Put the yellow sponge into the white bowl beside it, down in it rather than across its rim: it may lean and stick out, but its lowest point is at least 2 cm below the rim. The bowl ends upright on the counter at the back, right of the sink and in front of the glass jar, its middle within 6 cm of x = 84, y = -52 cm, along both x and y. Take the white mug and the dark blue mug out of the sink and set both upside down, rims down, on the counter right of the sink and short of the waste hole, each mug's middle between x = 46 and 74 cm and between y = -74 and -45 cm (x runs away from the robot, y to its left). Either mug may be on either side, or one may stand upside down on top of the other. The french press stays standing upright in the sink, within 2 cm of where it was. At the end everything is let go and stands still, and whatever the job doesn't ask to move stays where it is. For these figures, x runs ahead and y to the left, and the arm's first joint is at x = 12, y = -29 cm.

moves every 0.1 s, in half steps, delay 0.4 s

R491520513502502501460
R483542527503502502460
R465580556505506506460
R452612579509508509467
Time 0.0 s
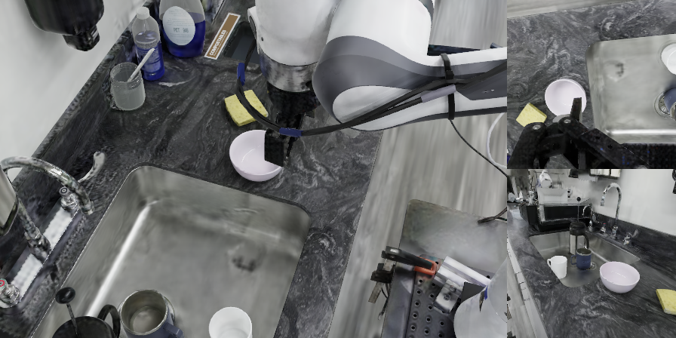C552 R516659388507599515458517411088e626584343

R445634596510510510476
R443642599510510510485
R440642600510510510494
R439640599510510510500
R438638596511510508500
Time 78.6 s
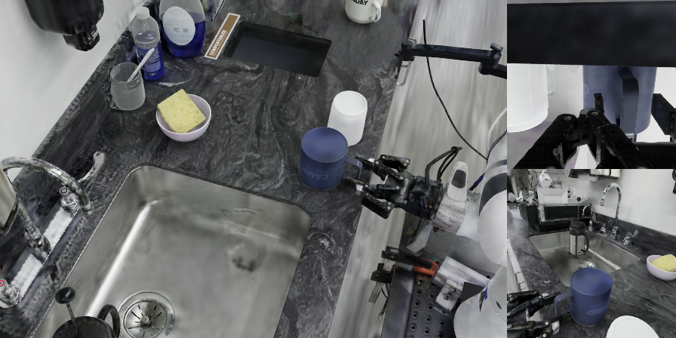C552 R548723425410500544456500410052e616605408

R558492477501504498515
R547492482500504500507
R528492488e525492486
R513494492e514492488
R506496495
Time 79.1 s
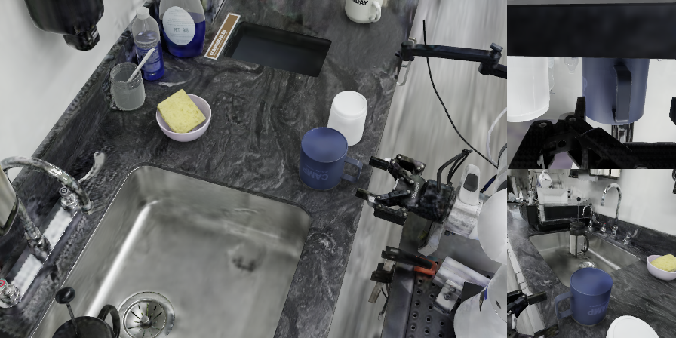C552 R555723422410500543457500410088e620605407

R501498496
R498498496
R498498496
R498498496
R498498496
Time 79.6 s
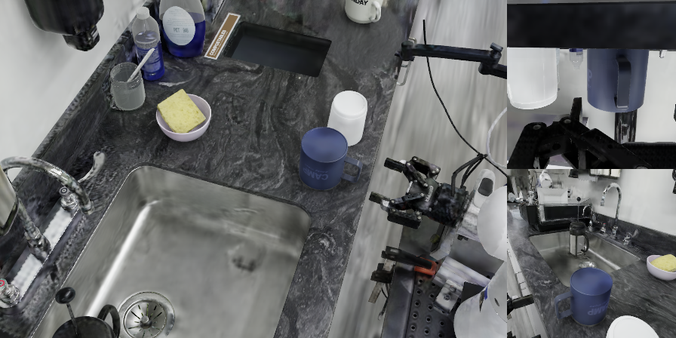C552 R558722421411499545455500411088e624605406

hold
hold
hold
hold
hold
hold
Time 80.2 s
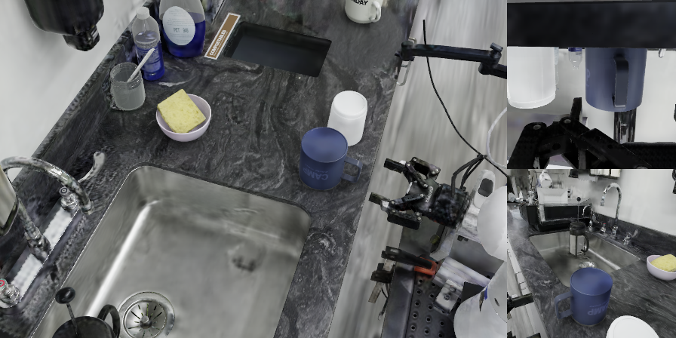C552 R558722420410499544456500410088e624604406

hold
hold
hold
hold
hold
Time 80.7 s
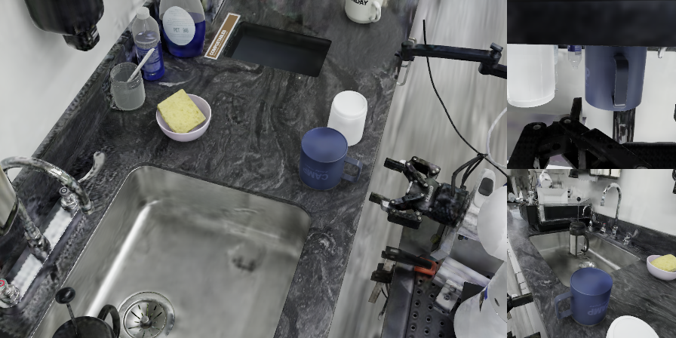C552 R558722420410499544456500410088e624604405

hold
hold
hold
hold
hold
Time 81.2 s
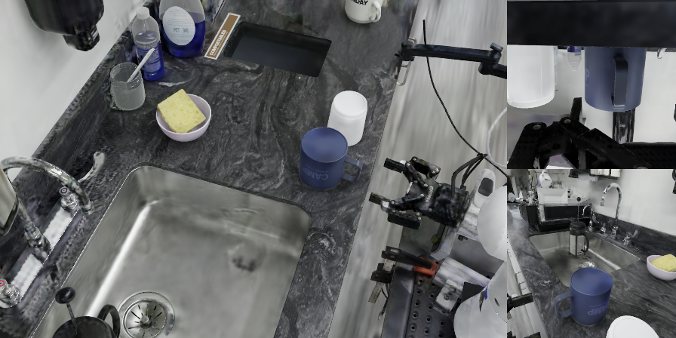C552 R558722420410500544456500410088e624604405

hold
hold
hold
hold
hold
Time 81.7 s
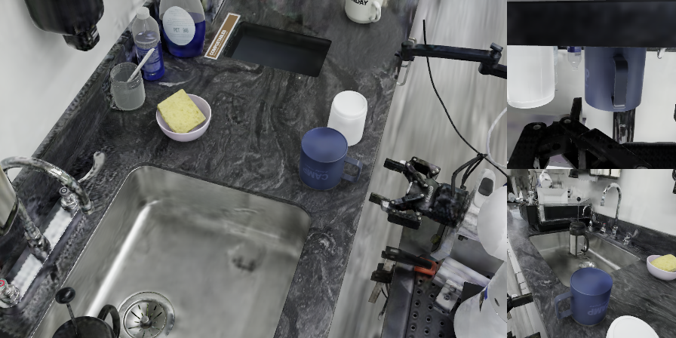C552 R558722420410500544456500410088e624604405

done
